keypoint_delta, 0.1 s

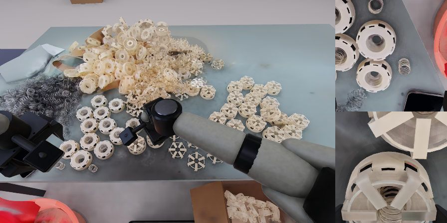R -44 497 238, -1 100 -1, -54 0 84, 62. L -295 355 127, 0 100 0, -46 0 -89, 78. Camera 538, 0 82 57, 100 0 0

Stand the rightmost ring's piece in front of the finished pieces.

R528462497498500506504500497 L500500500498500496502500504
